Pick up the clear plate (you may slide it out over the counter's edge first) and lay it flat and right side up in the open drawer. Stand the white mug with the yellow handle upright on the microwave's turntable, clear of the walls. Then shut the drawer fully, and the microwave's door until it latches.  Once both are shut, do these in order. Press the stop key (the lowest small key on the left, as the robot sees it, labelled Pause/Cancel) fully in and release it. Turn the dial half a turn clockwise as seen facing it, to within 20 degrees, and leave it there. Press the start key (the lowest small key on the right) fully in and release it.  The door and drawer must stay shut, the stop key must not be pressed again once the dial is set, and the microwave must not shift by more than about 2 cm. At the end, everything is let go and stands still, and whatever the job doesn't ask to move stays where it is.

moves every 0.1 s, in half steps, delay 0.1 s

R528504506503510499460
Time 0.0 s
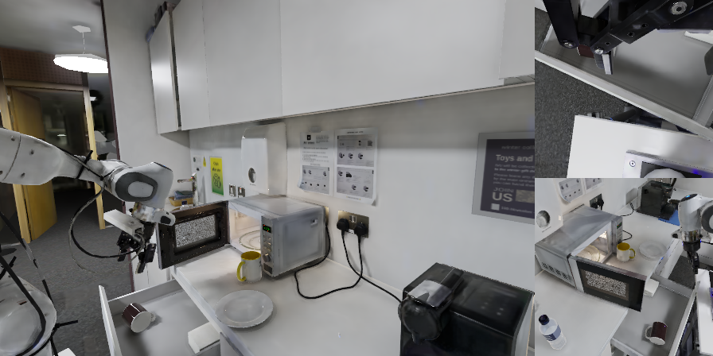C508 R390602443466593486415476547087e345514358

R559508511505518498460
R585512516506528496460
R602514517506534496460
R607512520506536496460
R583508515503528497460
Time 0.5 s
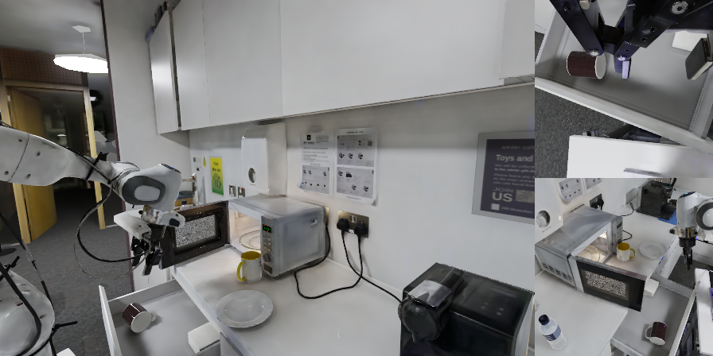C508 R400604445466594494420475555053e347513360

R582506517503528497460
R585506521503530497460
R597508524505534498469
R581506521504528500478
R582508522504530500487
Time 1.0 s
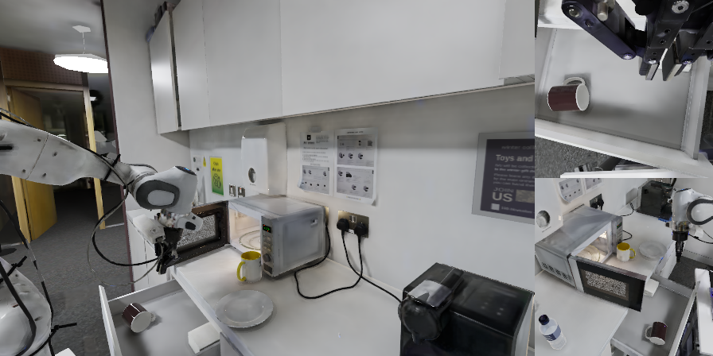C508 R416606447469595503430475567009e351511367

R586510523505532498500
R595510528507534499500
R578508522506528501500
R582510522506530501500
R589514522507532499500
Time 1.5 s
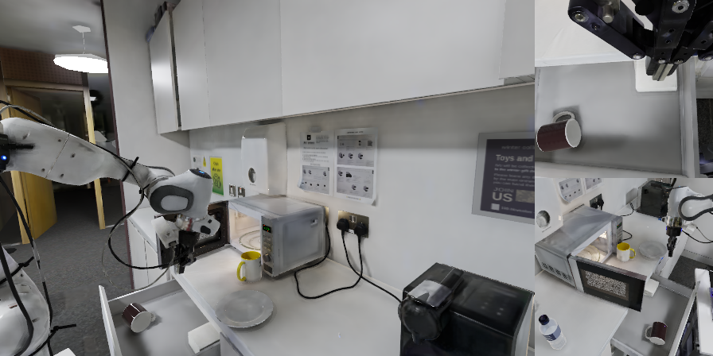C508 R430608450472595512441473576000e357510373

R599516525508536497500
R581514519505530498500
R583516520505530498500
R587516522507530499500
R598518522509534500500
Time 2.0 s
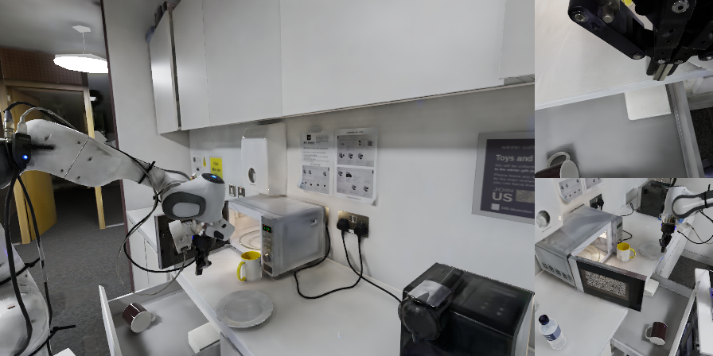C508 R445611453478595520454471584000e363510379

R582516517506528501500
R585520516505530498500
R590522519505532498500
R598524522508534497500
R582520517507528499500
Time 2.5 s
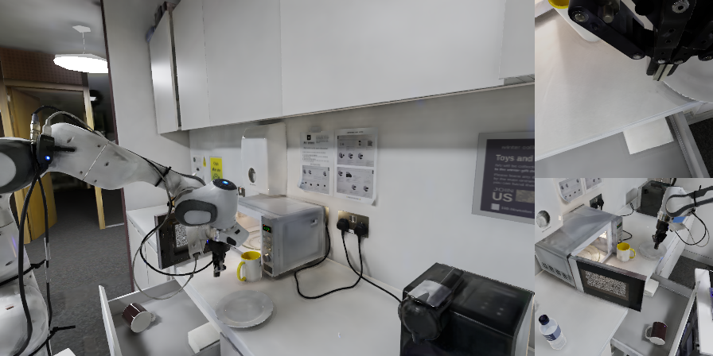C508 R459615456484595528469468590000e370511386

R585524516507528499500
R591526517508532497500
R599528518508534497500
R581524515505528498500
R586526514505528498500
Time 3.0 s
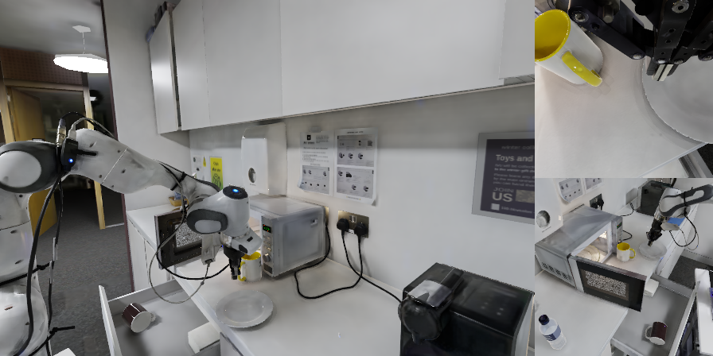C508 R474619458492593535484464592000e378513392

R591526517508532497500
R600528517508534497500
R584526514507528499500
R582526513505526498500
R578524513505526498500
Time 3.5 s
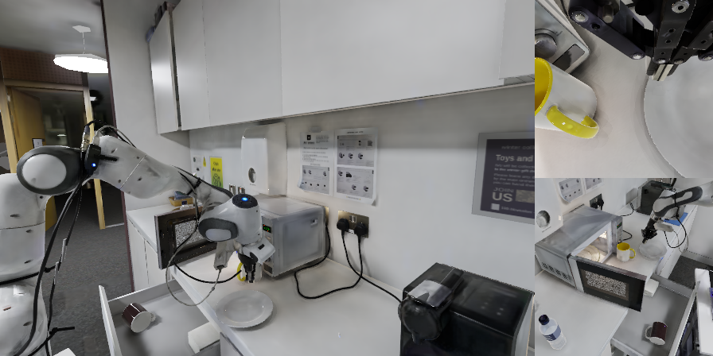C508 R488623461501592539498461592000e385516399

R575522514505526498500
R567520513507522499500
R559518509505520498500
R543514506504514500500
R537510506504512500500
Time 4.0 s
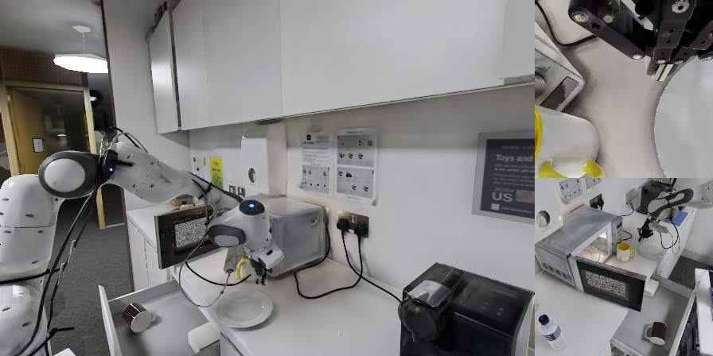C508 R498627462508591541508458590000e390519404

R532508506504512500500
R532508506504512500500
R532508508504510500500
R532510508504510500500
R532510508503510499500
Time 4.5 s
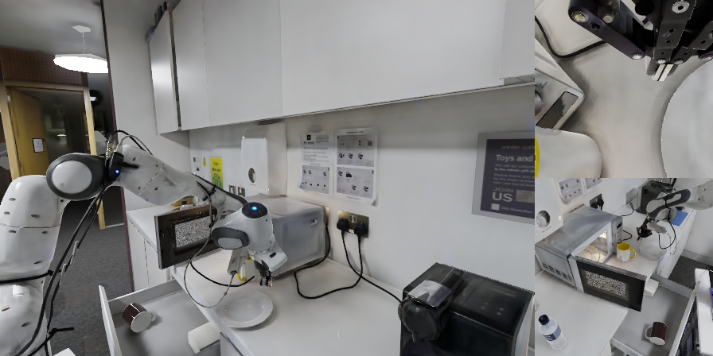C508 R502628463510590542512457589000e393521405

R526510505502510501500
R520508505502508501500
R515504505504506502500
R514502504504506502500
R512502503
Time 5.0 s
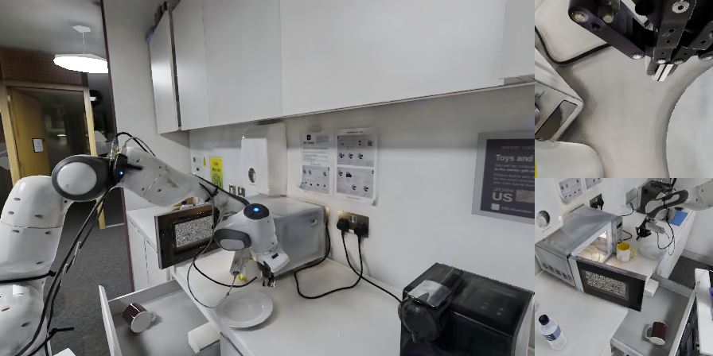C508 R505629463512590542514456589000e394522407

R509502504
R507504503
R505504504
R503502503
hold
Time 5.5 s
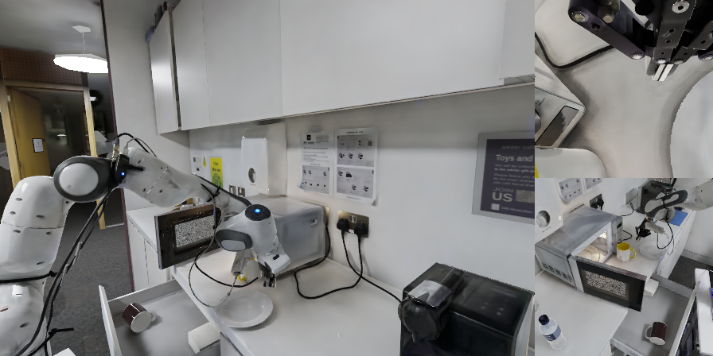C508 R506629464512589543516455588000e395522407

hold
hold
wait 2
R498518499
R498536499
R499548497
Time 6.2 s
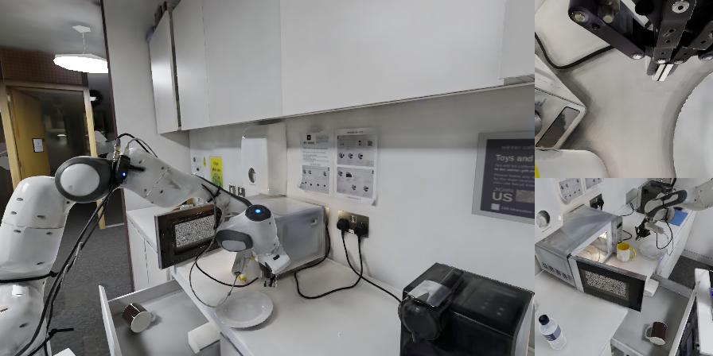C508 R506630464512589543517455588000e395523407

R498552495
R485542484
R473528477499494497500
R457512465499494497500
R442502458
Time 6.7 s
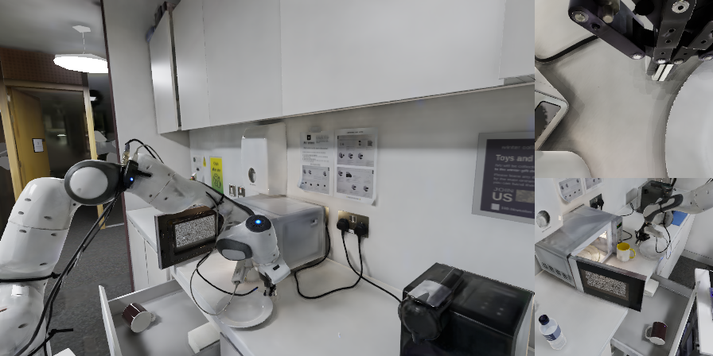C508 R506638463512590543518456588000e397525409

R433494454
R428488455
R430488460
R434490461
R447492472
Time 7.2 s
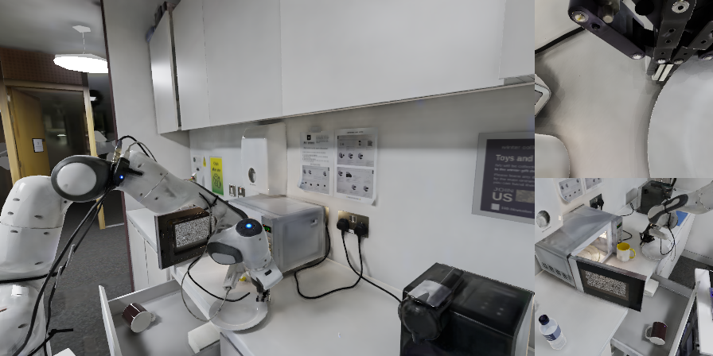C508 R500638458513590542518456588000e394521406

R459494479
R469472486
R476450489
R468436474506498496536
R454428457512498497536
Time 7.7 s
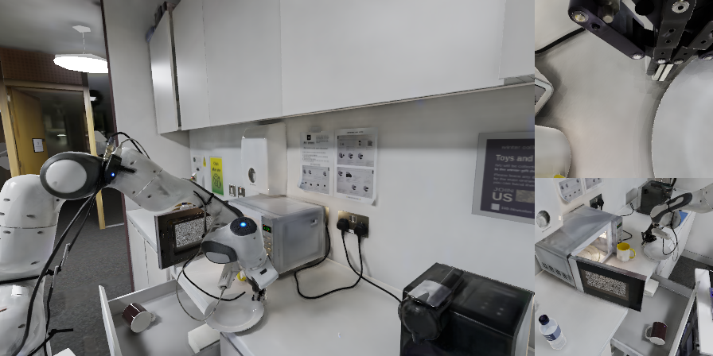C508 R497635456514589544517454587001e390519402

R435444431520500496534
R420462416527502494525
R413478415528502495516
R410484413531500494508
R408486417532500492500
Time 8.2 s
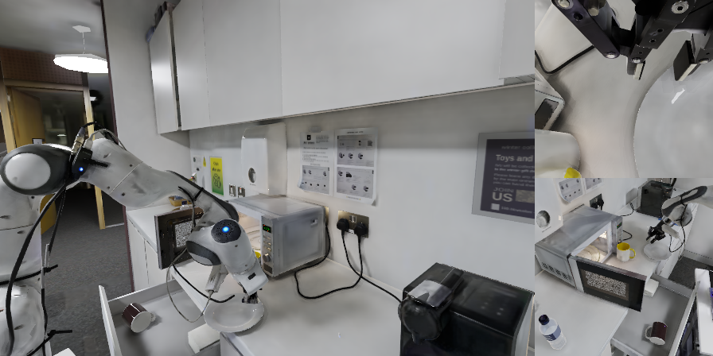C508 R491627444520581555520442579036e381514392

R411484425533500491500
R408480426535500491500
R409478428537500490500
R412476432537500490500
R412482432538500489500
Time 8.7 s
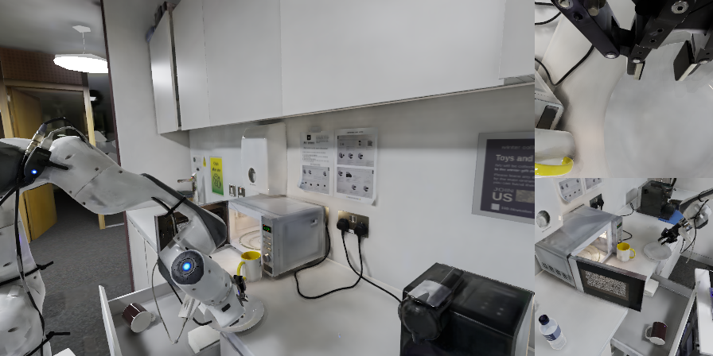C508 R482627430525570566520429567036e373511383

R411488434540500489500
R417492441538500489500
R426500451535500490500
R435506464531500490500
R445508475526500490500
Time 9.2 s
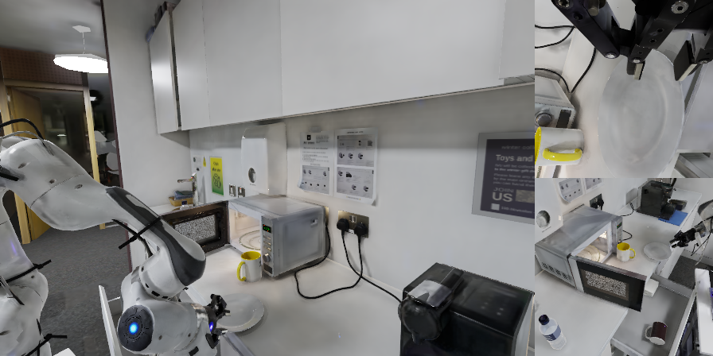C508 R471628416530555578519416552036e367510375

R455510484522500490500
R462510487519500493500
R472506494513498495500
R476506496511498494500
R477506496511498494500
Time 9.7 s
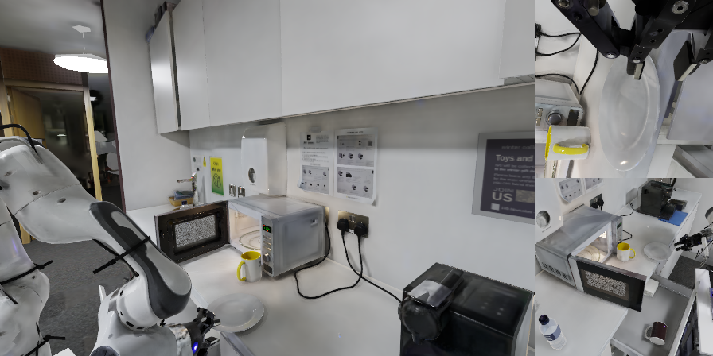C508 R465631412533546582517411543036e368511373

R476506494511500494500
R475508491511500494500
R475508491511500494500
R476504494511500496500
R481502498509500495500
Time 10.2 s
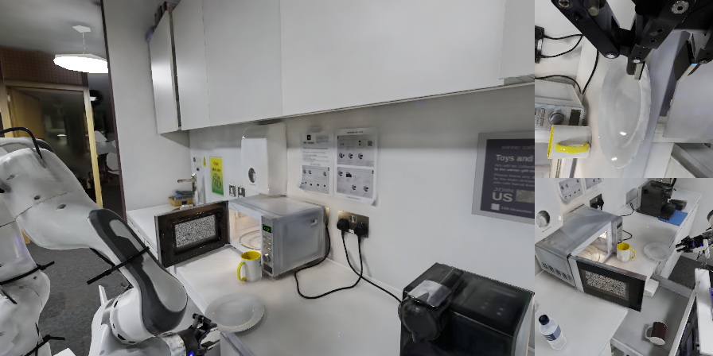C508 R463633410534543584516410540036e371511374

R484498502508500497500
R485494504506498496500
R485494504506498496500
R485492504506498496500
R488494503506500496500
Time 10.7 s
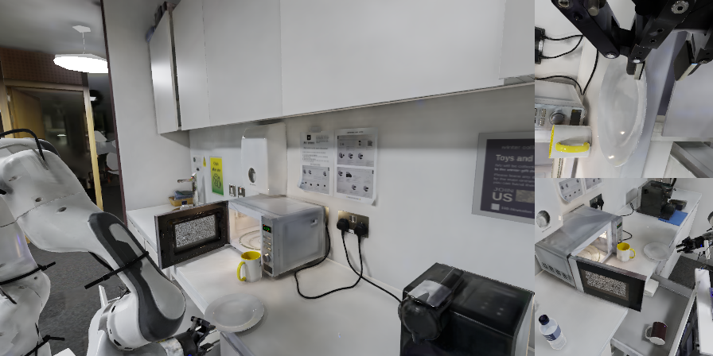C508 R463633410534541585516409538036e372511374

R490496502
R495496502
R498496504
R501496503
R501496503
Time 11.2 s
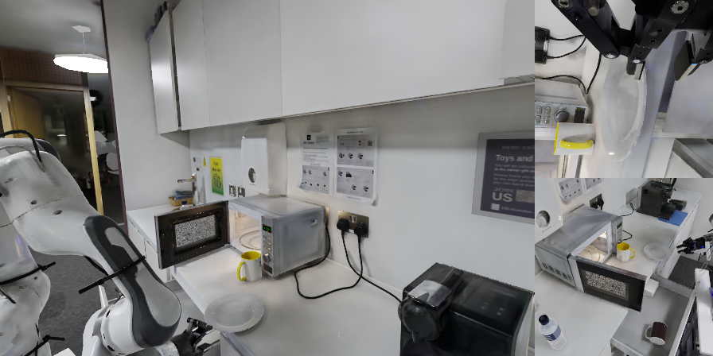C508 R461633409535539585515408536036e372511374

R501496503
R510504522
R520512542
R526522560
R529534568497496503500
R528542561494496504500
R531542549492496503500
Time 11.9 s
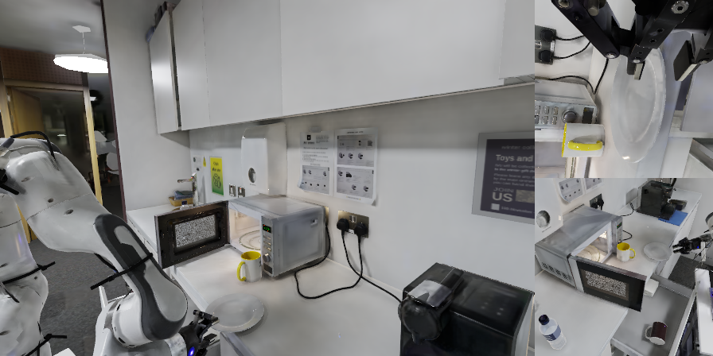C508 R464632418537535586514406533036e374511376

R529540537492496503500
R528536530492496503500
R522530519492498503500
R517524512495498502500
R513520506495498502464
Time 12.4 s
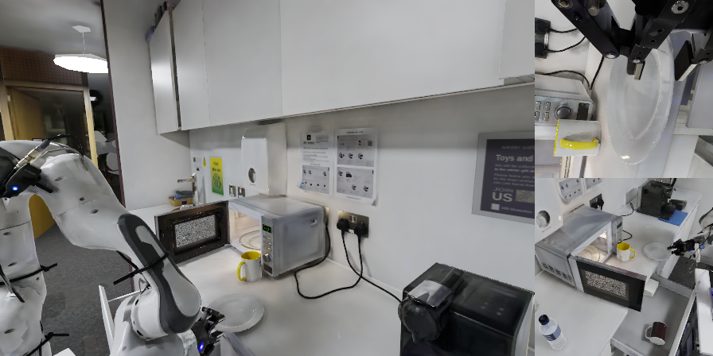C508 R467636424536537586514407534036e379512381

R512518503495498502464
R512516503495498502466
R512516503495498502476
R510516502495498502485
R507512503497498501493
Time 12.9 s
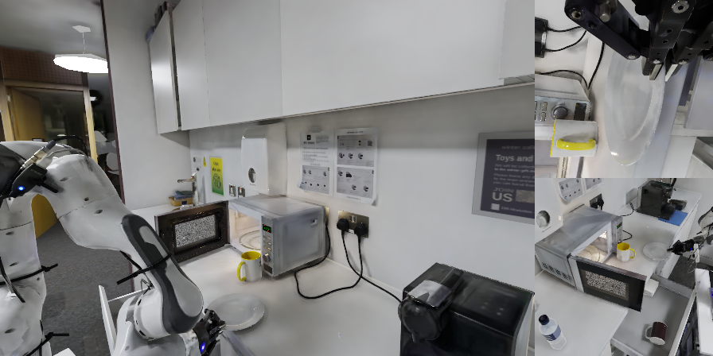C508 R468637425535538586514407535007e381513382

R504512500497498503493
R499512497497500503493
R497512497
R495512496
R495512496
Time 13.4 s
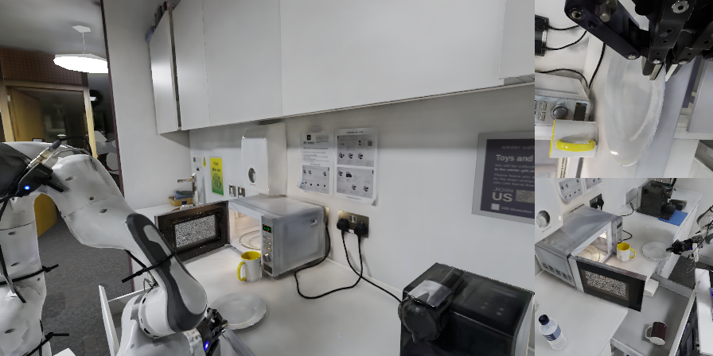C508 R469637425535538586513407536007e381513383

R495512496
R491488487
R486464478
R458452486500490504493
R430444495503480503493
R434448496505482502493
R420452512510478502493
R410454525514474502493
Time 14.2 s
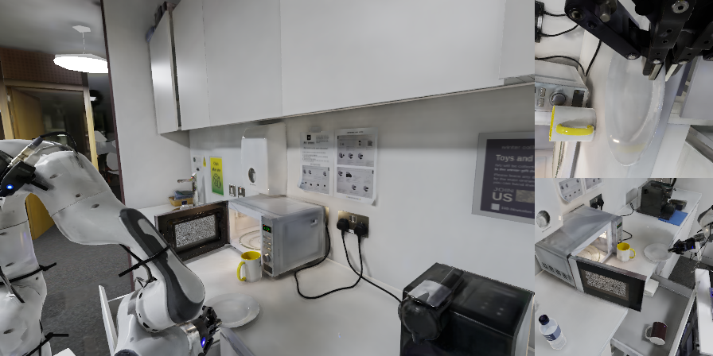C508 R463635425527542587514409539007e377512380

R398456535516470503493
R389456542518466504493
R385456545520464505493
R387454546520464505493
R386454548520462505493
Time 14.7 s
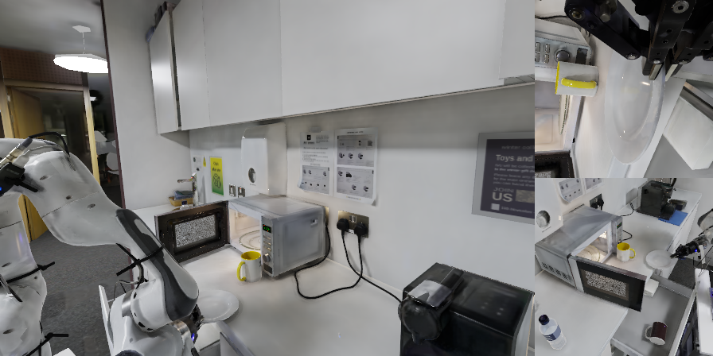C508 R448636430509540591510409539007e375511378

R387454550520462505493
R389452551521462503493
R390456554521464503493
R392458554520464505493
R392462554518464504493
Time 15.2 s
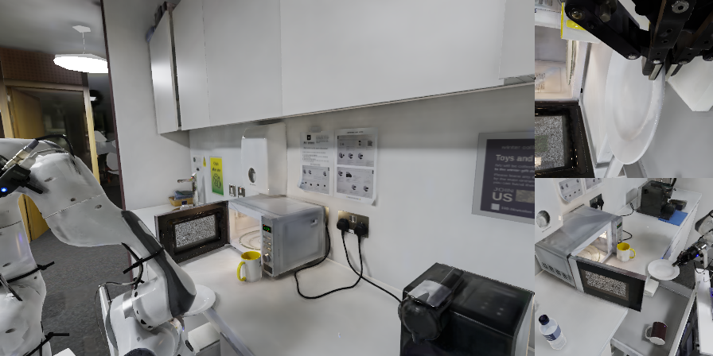C508 R431636438487535593507407536007e375511379

R418462542516472503493
R421470543514474502493
R420476547512474503493
R412482555509472504493
R427478546509478504493
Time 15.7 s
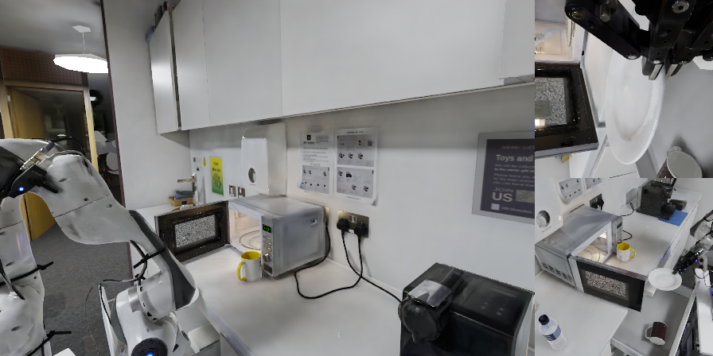C508 R417637446472534590505407536007e376511382

R435486552506482505493
R441494559504486506493
R438502569501488507493
R450498557500490504493
R456506559496492505493
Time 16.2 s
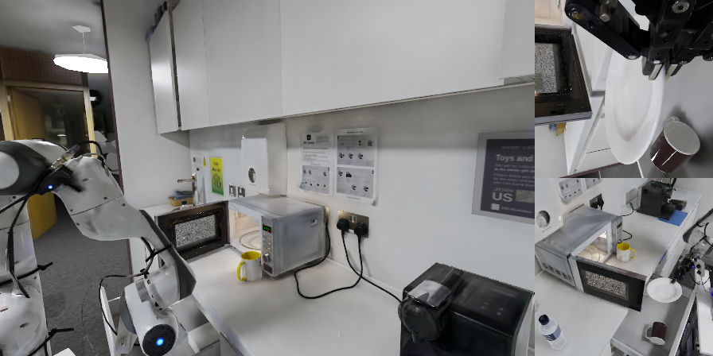C508 R405641455460535585503408540007e378512388

R463512562493496506493
R465518572490498507493
R475506561493498506493
R478512564490498507493
R482516569488500508493
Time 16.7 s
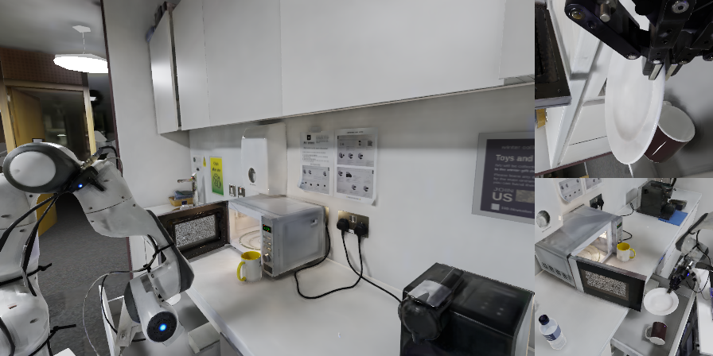C508 R398649465456542579504412548007e380514397

R483524578486502507493
R486514564490500507493
R487516569492502503493
R494520572491506500493
R496526582492508499493
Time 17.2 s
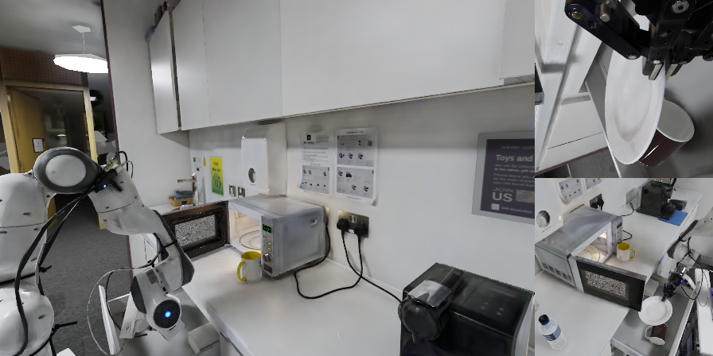C508 R393659476455550574506419558007e381517408

R499528590494512493493
R503530596498514490493
R508520580502514490493
R519518579508516482493
R531516578513520475493
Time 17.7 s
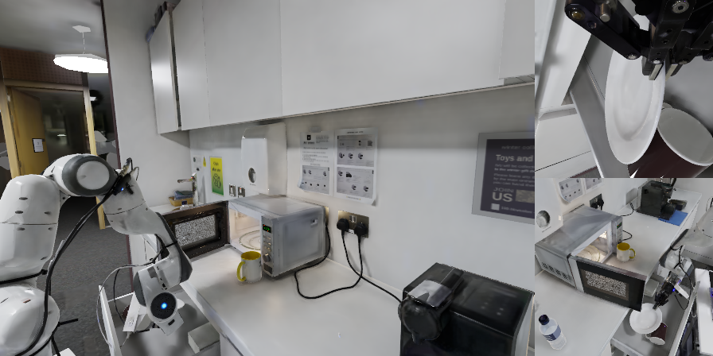C508 R392668489463556574507422562007e381522418

R533508568515518476493
R531504562515516476493
R531498558515514476493
R533492554515514476493
R530488551514512478493
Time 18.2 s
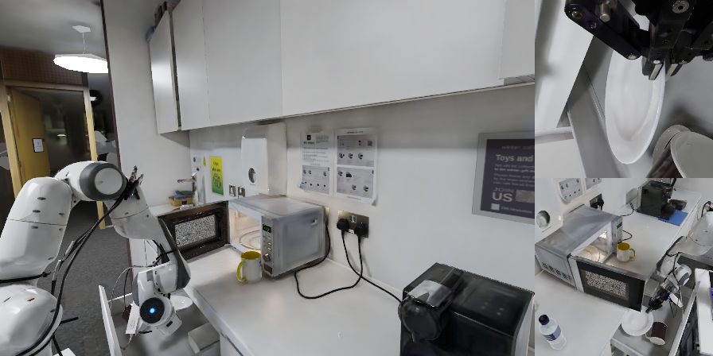C508 R395676499480556580503418558007e381527427

R527482543513508482493
R524478539512506483493
R523476537511506485493
R524474535511506485493
R521472536512506488493
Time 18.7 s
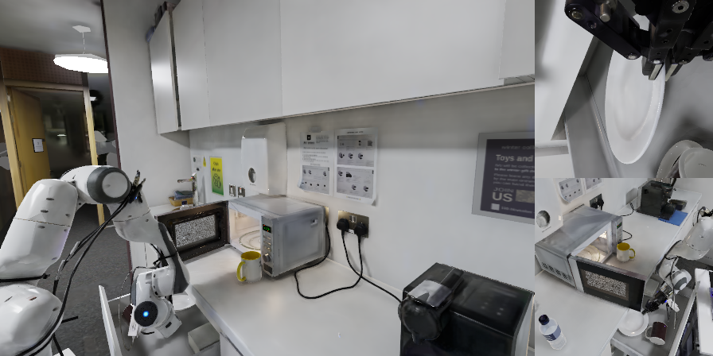C508 R397679503488555582500417556007e381530431

R521472536512506488493
R518470532512506488493
R518466528511504490493
R516464523510502492493
R515462520510500493493
